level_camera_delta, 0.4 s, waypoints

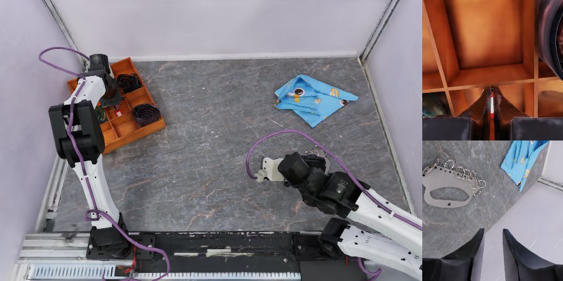R 247 786 367, 4 64 77, 11 -76 64, 22. L -390 917 669, -18 88 44, 93 1 36, 2. Camera 955, -3 87 49, 100 4 0

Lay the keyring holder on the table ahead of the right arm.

R503495501502500496499 L500500500500500500499
